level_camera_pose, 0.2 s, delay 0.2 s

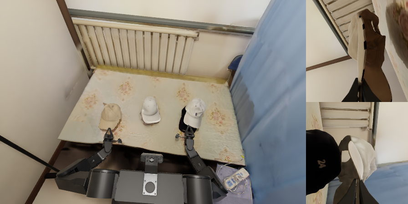R 308 1068 599, 10 -23 97, -4 -97 -23, 4. L -325 1111 588, -4 -12 99, -37 92 10, 4. Camera 1204, 2 79 62, 100 -2 0
R577767400510477597496403477004 L419778397496488599463592510004

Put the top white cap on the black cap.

R576774399509479597495402480000 L419778397496488599463592510000
